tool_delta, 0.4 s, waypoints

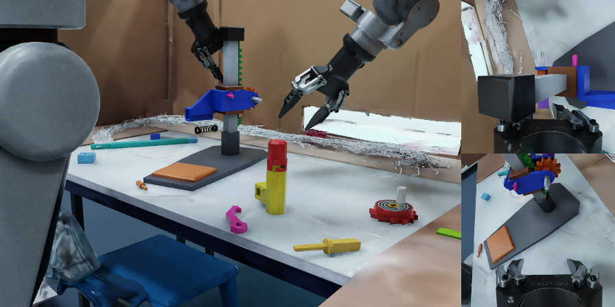R 126 161 923, -58 78 22, 76 42 50, 75. L 1 99 1110, 45 86 25, -75 51 -41, 32. Camera 272, 0 24 97, 100 -1 0

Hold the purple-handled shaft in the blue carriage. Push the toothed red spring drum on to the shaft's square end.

R426492471481450441501 L499500500500500500501
